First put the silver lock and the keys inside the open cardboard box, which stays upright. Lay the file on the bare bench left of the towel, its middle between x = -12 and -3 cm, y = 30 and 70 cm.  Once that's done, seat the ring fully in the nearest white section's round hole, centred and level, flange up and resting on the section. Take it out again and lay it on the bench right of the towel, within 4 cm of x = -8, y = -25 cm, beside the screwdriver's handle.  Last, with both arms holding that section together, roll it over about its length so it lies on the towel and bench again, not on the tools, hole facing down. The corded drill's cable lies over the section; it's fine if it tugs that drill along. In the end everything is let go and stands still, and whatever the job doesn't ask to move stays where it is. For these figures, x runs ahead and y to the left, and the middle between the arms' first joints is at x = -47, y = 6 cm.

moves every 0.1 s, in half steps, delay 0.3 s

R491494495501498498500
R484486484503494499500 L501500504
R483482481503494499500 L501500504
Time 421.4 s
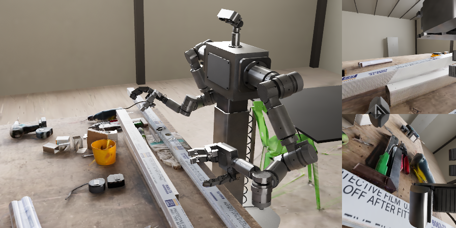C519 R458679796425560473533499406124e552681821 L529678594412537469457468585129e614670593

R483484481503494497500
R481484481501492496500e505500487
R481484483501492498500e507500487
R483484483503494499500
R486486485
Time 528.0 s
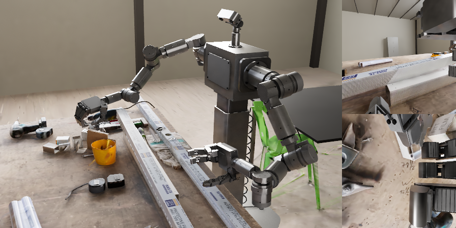C519 R389692749487599494596514525012e476619817 L529678594412537469457468585129e615670593

R500504506
R501502504
R499502502
R498504499
R500506500e505516510
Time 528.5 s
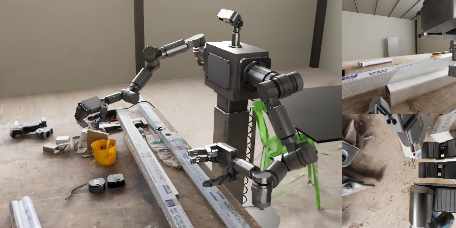C519 R389693750487599494596514526012e476620817 L529678594412537469457468585129e615670593

R500504500e504514512
R499504504
R499504502
R500506500
R500504500
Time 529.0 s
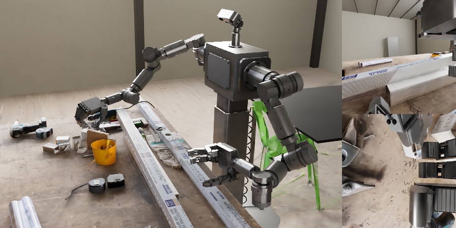C519 R389694750487599495596514526012e477622818 L529678594412537469457468585129e615670593

R500504500
R500506500
R500506500
R499504502
hold
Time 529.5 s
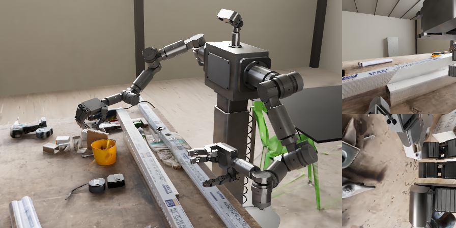C519 R389695750487599495596514526012e477623819 L529678594412537469457468585129e615670593

hold
hold
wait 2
R498500499498498499511
R498500499498498499511
hold
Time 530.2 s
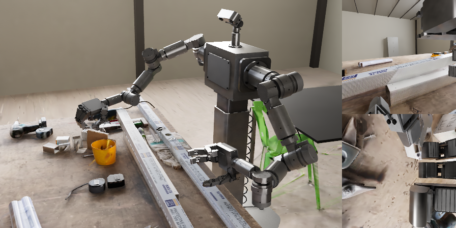C519 R389696750487599495596514526012e477624819 L529678594412537469457468585129e615670593

hold
hold
hold
R498500499498498499514
R500502500500498500514
R500502500498498499507
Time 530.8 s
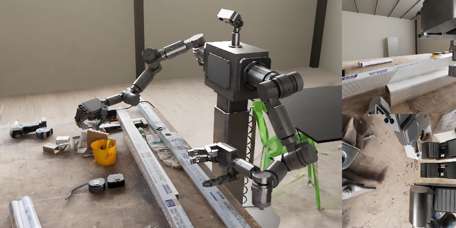C519 R389696750487599494596514526019e477624819 L529678594412537469457468585129e615670593

hold
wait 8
R500502506497508509500
R497502514492516518500
R500504517488520517508
R500504517490518518508
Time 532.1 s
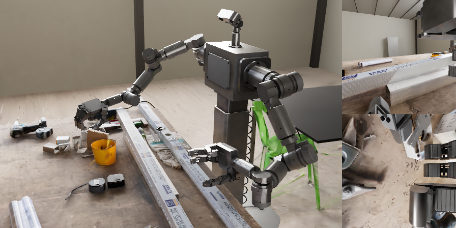C519 R389696750484599495595516525032e478625819 L529678594412537469457468585129e615670593

R501504509494512511500
R496502499
R492500493
R496500494
R496500494
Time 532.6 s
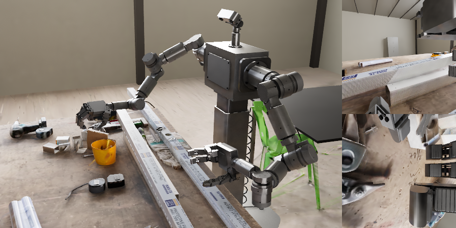C519 R389698755470595492595530510039e480632821 L529678594412537469457468585129e615670593

R493500495
R493500495
R495500496
R495500496
R493500495
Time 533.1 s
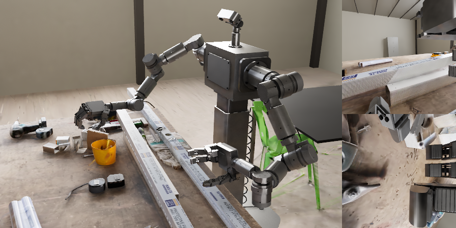C519 R387697753470595492595531510039e480633818 L529678594412537469457468585129e615670593

R495500496
R497500497
R496502499
R494502498
R495500496
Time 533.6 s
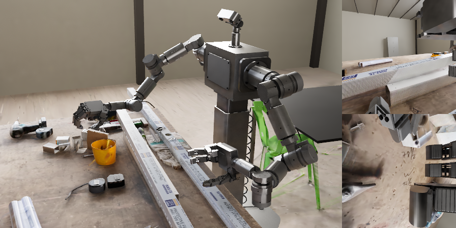C519 R385696752470595492595531510039e481633815 L529678594412537469457468585129e615670593

R497500497
R499500497
R497500497
R496500499
R496500499
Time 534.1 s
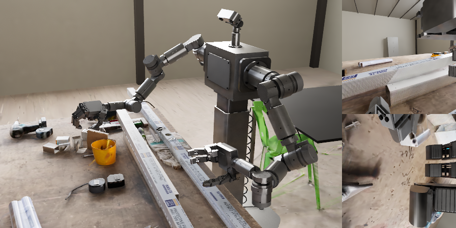C519 R384696752470595491595531509039e481634813 L529678594412537469457468585129e615670593

R497500497
R495500496
R497500497
hold
hold
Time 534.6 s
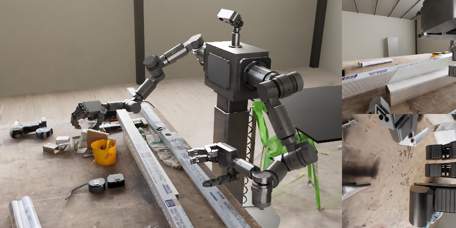C519 R383696751470595491595531509039e482634811 L529678594412537469457468585129e615670593

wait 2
R502492507499502497505
R505480515499504497505
R503484516
R504480506496506494515
R506476500497510490515
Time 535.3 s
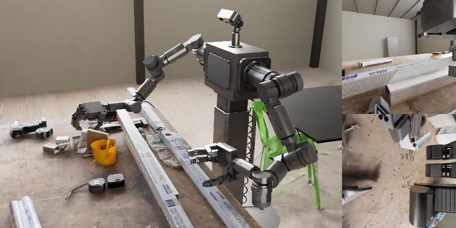C519 R384697751471595492595529510042e481633812 L529678594412537469457468585129e615670593

R507470498493514489507
R504478499494510492500
R510486495494514487516
R517490493495518485515
R516492491492516487507
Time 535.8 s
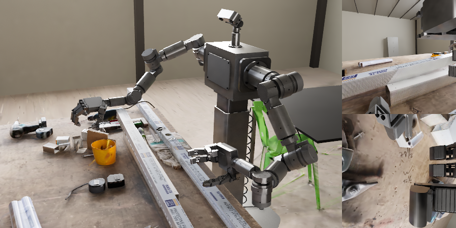C519 R385691752476597492597524501057e478627821 L529678594412537469457468585129e615670593

R513496492494514487515
R515500493494514487515
R515498493495514490507
R513498494497512490500
R511498493495510490515
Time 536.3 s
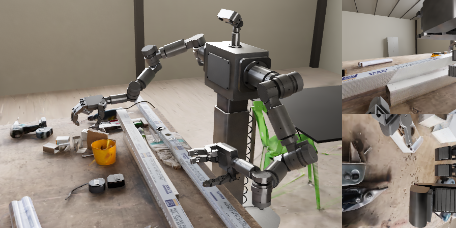C519 R389689752486599491598513486081e477623821 L529678594412537469457468585129e615670593

R508500494496510492515
R508500496498510495507
R510498495496508494500
R508498494496506492500
R506500496498506493500
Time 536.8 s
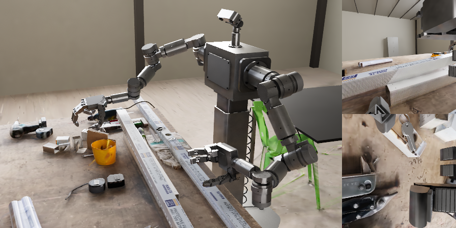C519 R392689750493599489597504476097e477621819 L529678594412537469457468585129e615670593

R505500498499506497500
R505500498499504497515
R505500498499504496515
R505500498499504496507
R505498498497504497500
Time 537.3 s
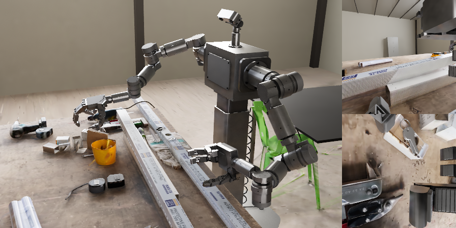C519 R393689750497599487595499470101e476620817 L529678594412537469457468585129e615670593

R505500498497506497500
R503500499499506497500e500492489
R503498497499504497500
R505498498499504496500
R505500498
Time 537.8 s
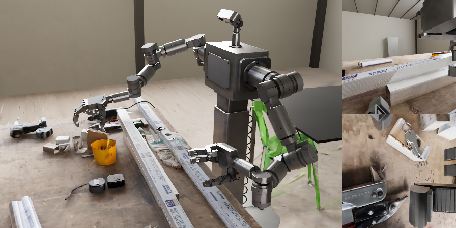C519 R395689749500599485594495466111e476619816 L529678594412537469457468585129e615670593

R505500498499504497500
R503500499499506497500
R503500497499504497500
hold
hold
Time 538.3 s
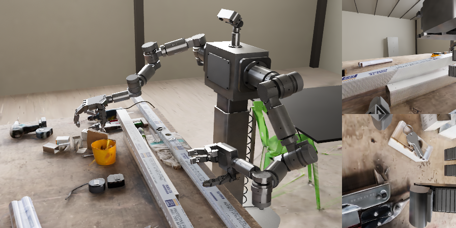C519 R396689748502599485592493463111e476618814 L529678594412537469457468585129e615670593

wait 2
R492502493
R482502485
R479502482499498502500
R479504482
R481504483501498503500
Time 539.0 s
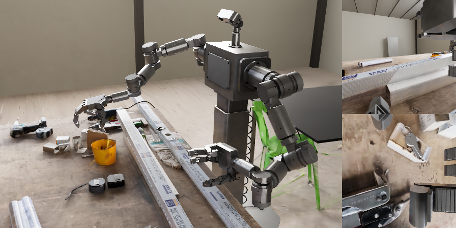C519 R394688747502599484592492461111e477618812 L529678594412537469457468585129e615670593

R479504480
R479504480499498502500
R479502480499498504500
R481502483
R483504483501498503500
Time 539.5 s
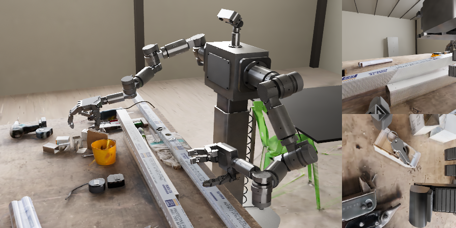C519 R388689743500599485593494463111e478620804 L529678594412537469457468585129e615670593

R489502488
R491506490
R490512492
R491514490
R493510491499498502500
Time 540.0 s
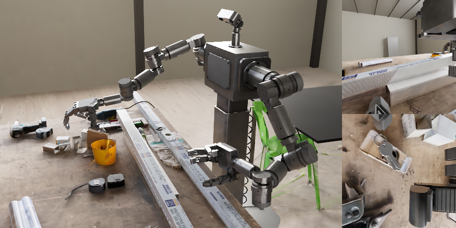C519 R384689739498599485593496463111e481622795 L529678594412537469457468585129e615670593

R500506494
Re508498484
Re507496487
hold
hold
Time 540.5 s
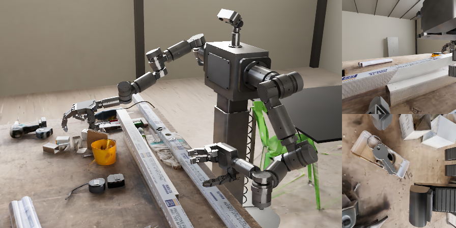C519 R382692737498599484593496464112e486623786 L529678594412537469457468585129e615670593

hold
hold
hold
hold
hold
